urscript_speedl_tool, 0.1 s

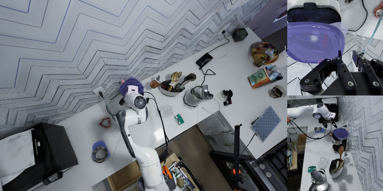R -138 1007 308, -35 87 35, -73 -2 -69, 31. Camera 1348, 0 95 30, 100 0 0

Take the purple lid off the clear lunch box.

speedl(in_tool([0.000, -0.001, 0.051, 0.00, 0.00, 0.00]), a=5)
rq_move(165)
